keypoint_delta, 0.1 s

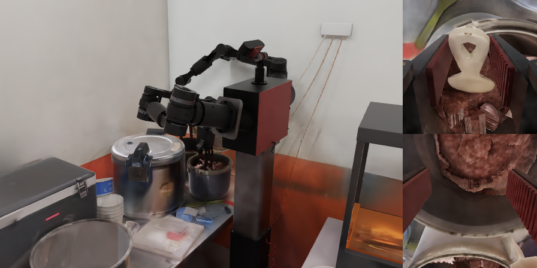R -93 800 2113, 10 99 -8, 85 -4 53, 64. L 9 813 1768, -8 99 14, -76 -15 64, 32. Camera 1045, 0 34 94, 100 0 0

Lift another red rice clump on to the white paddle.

R504511504492501501501501503 L509498502515504475465494515
